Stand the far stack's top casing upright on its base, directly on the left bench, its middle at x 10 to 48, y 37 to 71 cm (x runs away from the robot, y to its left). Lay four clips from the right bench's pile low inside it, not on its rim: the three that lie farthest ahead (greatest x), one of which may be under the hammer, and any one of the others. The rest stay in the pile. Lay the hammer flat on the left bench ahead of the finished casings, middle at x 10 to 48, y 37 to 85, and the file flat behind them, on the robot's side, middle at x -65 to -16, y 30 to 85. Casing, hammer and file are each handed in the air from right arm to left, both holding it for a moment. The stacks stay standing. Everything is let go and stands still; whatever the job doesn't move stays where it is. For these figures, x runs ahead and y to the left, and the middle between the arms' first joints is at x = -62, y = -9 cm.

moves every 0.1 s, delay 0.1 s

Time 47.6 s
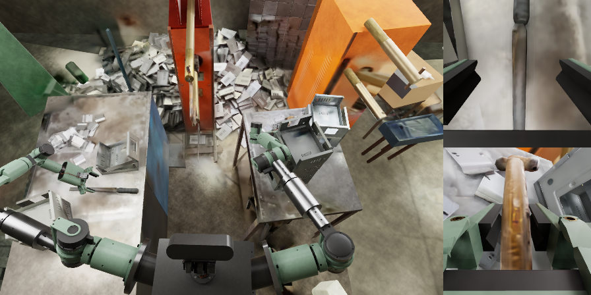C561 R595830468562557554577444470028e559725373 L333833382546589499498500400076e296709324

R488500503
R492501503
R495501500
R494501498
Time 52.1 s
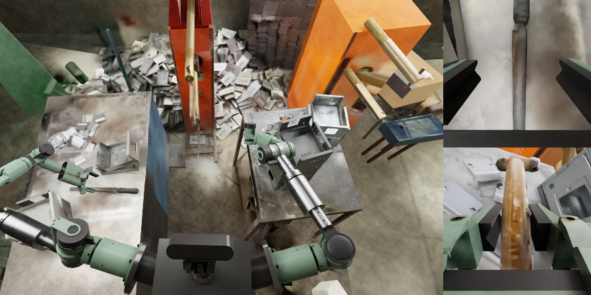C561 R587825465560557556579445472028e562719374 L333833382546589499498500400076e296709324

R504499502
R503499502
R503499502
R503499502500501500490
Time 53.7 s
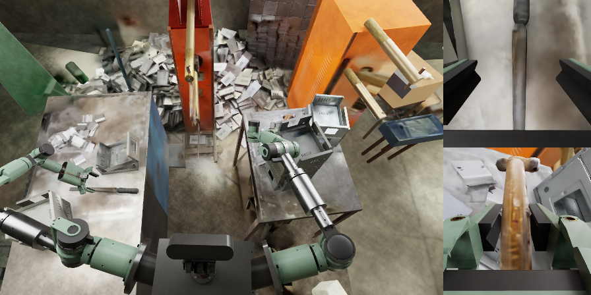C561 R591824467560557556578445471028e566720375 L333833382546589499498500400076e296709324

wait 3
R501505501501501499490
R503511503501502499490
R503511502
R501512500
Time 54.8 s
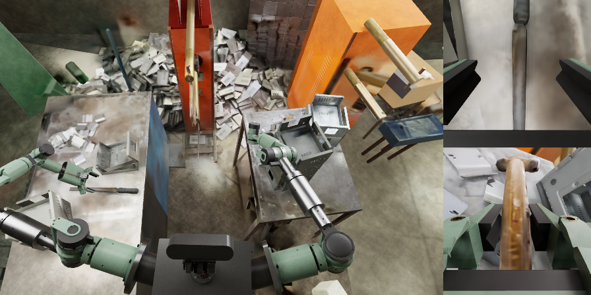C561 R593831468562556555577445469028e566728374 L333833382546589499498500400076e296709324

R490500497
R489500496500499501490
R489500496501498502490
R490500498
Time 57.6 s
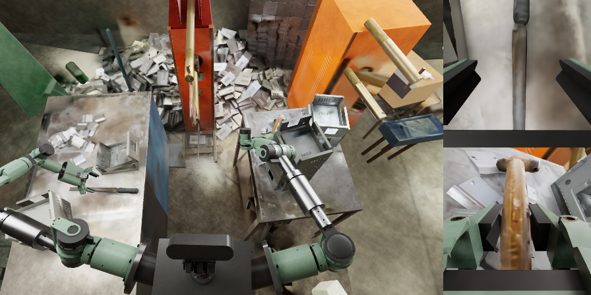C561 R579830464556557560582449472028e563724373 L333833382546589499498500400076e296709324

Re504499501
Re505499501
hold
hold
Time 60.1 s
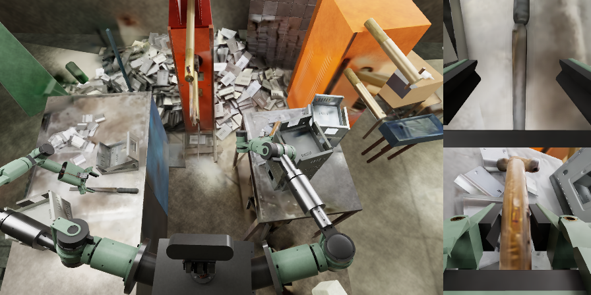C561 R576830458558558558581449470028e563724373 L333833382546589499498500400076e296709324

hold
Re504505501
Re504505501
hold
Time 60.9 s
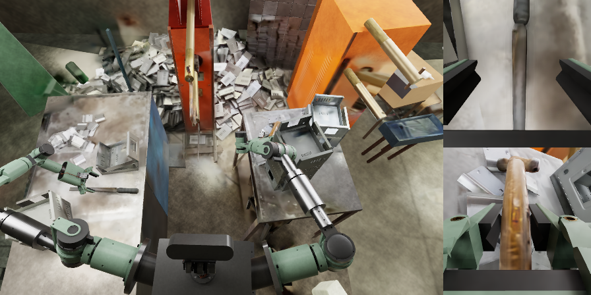C561 R575831457557557558581449470028e564724373 L333833382546589499498500400076e296709324

R495501505
R495501505500499500490
R497501503
R496500501
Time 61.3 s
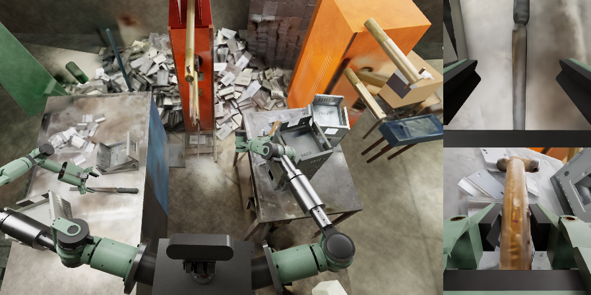C561 R574830459558557558581449470028e563726373 L333833382546589499498500400076e296709324

R494500500500499500490
R494501500500498501490
R495500500
R495500500
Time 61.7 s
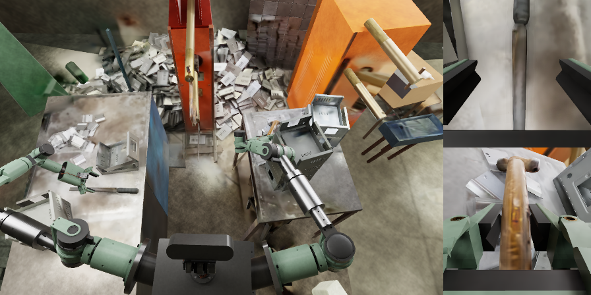C561 R572830459556557559582450471028e563726373 L333833382546589499498500400076e296709324

R495501500500499501490
R496500500e505502501
R497500500e505503501
R497500500
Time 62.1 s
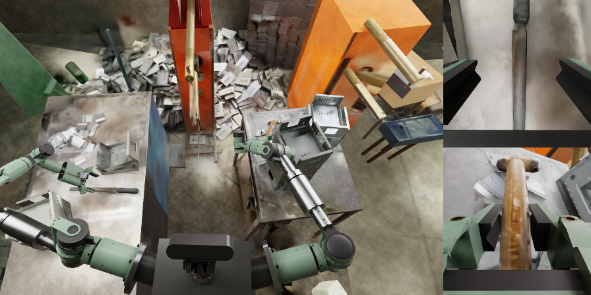C561 R570830460555558560582451472028e563725373 L333833382546589499498500400076e296709324

R497500500501499500490
R497500500
R497500500
R498500500
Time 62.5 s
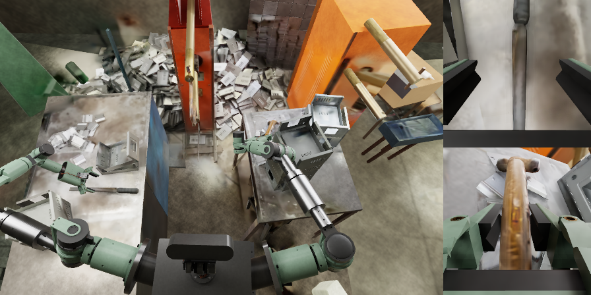C561 R569831460554558561583451472028e563726373 L333833382546589499498500400076e296709324

R497501500
R497501500500499501490
R497500499e506500502
R497500500
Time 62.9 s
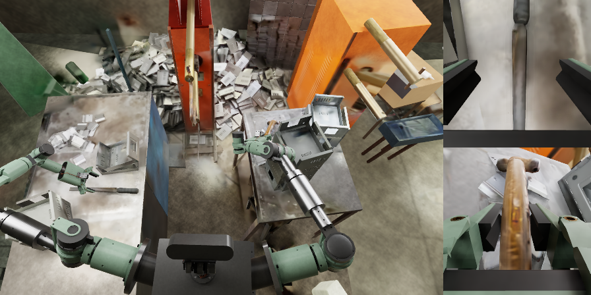C561 R568831459554558561583452472028e563726373 L333833382546589499498500400076e296709324

R497500500
R497500500
R498500500500499501490
hold
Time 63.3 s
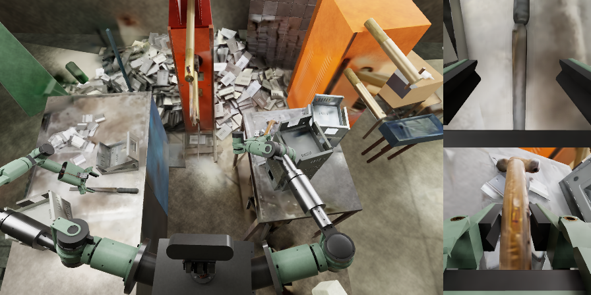C561 R567831460553558562583452473028e564726373 L333833382546589499498500400076e296709324

hold
hold
hold
R499500506
R499499512500498500490
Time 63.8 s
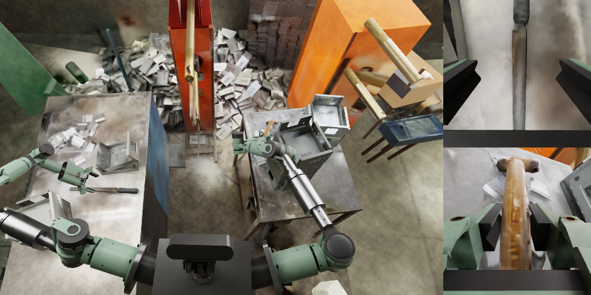C561 R567830460553558562584452474028e564726373 L333833382546589499498500400076e296709324

R499499510
R500495503
R500490499
R506491501
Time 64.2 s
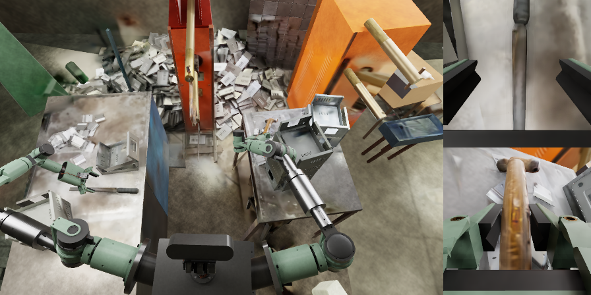C561 R566830462551559563584452476028e565726373 L333833382546589499498500400076e296709324

R512494503500501499490
R515495504500502498490
R511496503
R511497503500502499490
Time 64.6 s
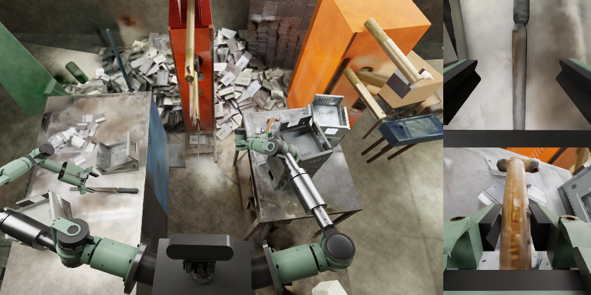C561 R570828463553558562583451476028e566724374 L333833382546589499498500400076e296709324

R512497503
R511497503
R510497503500501500490
R509497503500502499490
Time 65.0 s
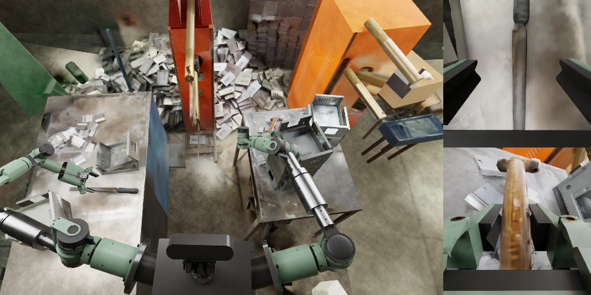C561 R574827464554558561583450475028e568723374 L333833382546589499498500400076e296709324

R506498502
R505499501
R506498501
R507498501500501499490
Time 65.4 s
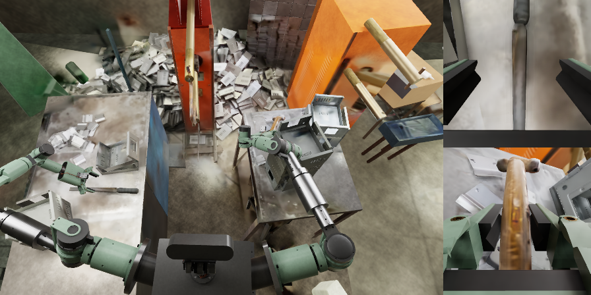C561 R577826464555558560582449474028e569724375 L333833382546589499498500400076e296709324

R507498501
R506499501500502500490
R505499501
R505498501
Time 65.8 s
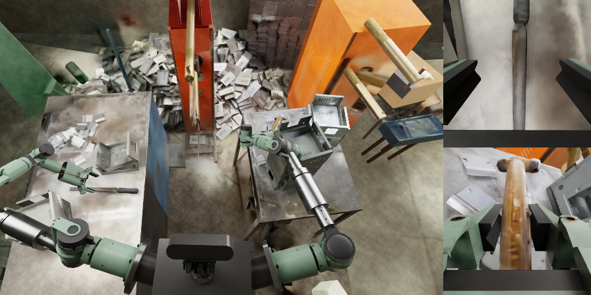C561 R579826465557558559581448473028e570724375 L333833382546589499498500400076e296709324

R504498500500501499490
R504498501
R504499501
R503500500
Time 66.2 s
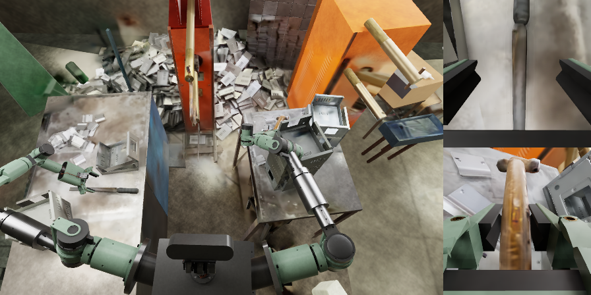C561 R581825465558557558580447472028e571724375 L333833382546589499498500400076e296709324

R503499500
R503498501
R503498501500501500490
R503499501
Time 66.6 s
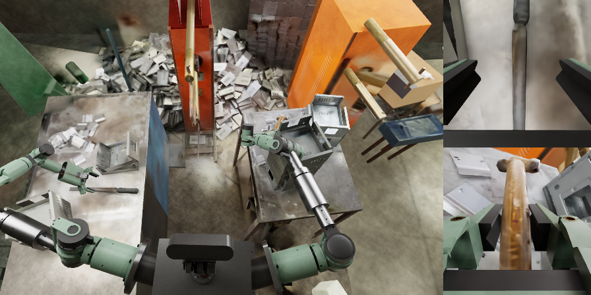C561 R582825465558557558580447472028e571723375 L333833382546589499498500400076e296709324

R503499501
R503499500500501499490
R503499500
R503499501
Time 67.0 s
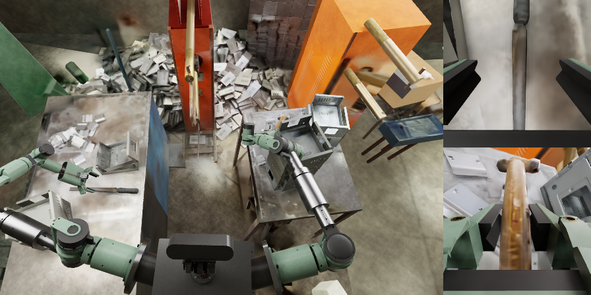C561 R583825465559557557579446471028e571724375 L333833382546589499498500400076e296709324

R503499501
R502499500
hold
hold
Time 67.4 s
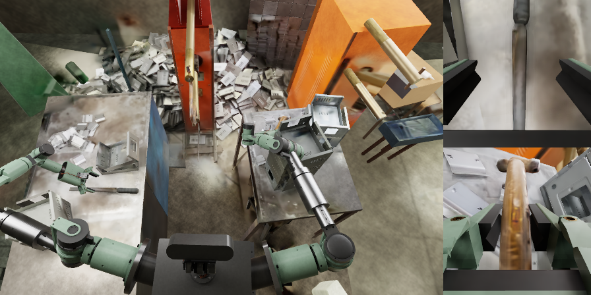C561 R584825465559557557579446472028e571724375 L333833382546589499498500400076e296709324

hold
hold
R499503505
R498506510
R497507511
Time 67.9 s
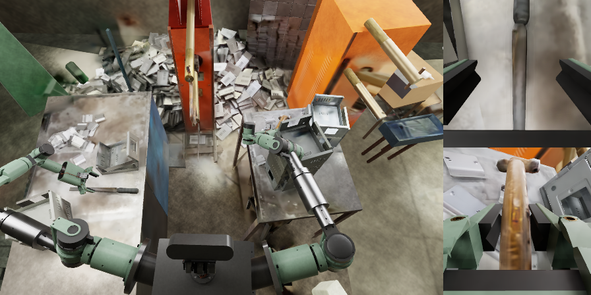C561 R585825467560557557579446471028e571725375 L333833382546589499498500400076e296709324

R496507510
R497511505
R499514500
R501511499
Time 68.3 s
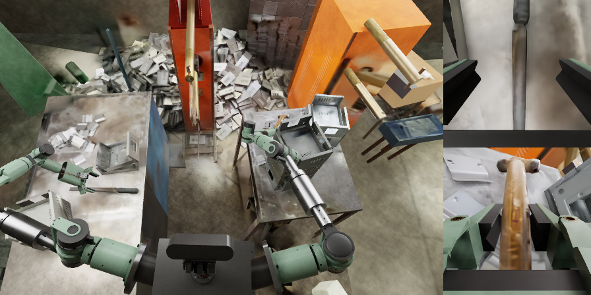C561 R584829470560557557579446471028e568731373 L333833382546589499498500400076e296709324

R497505499
R494501499500499500490
R490501496500498501490
R488500494501497502490
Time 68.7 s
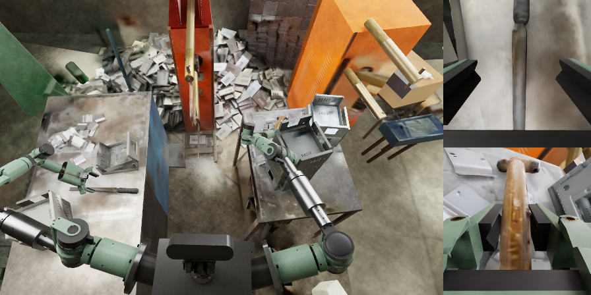C561 R582831469559557557579447471028e567733373 L333833382546589499498500400076e296709324

R487500494501497501490
R488500495500497501490
R487500494
R488500494500498501490
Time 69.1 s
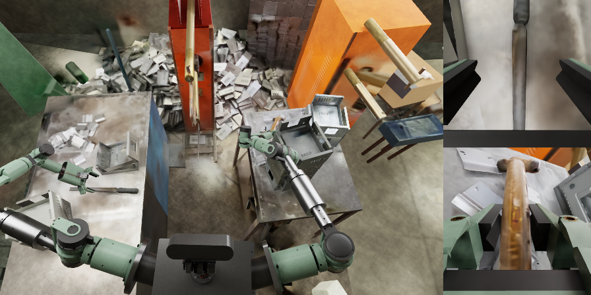C561 R577831467556557560582449473028e567730373 L333833382546589499498500400076e296709324

R488501493501498501490
R487500493501497501490
R488500493500497502490
R489500494
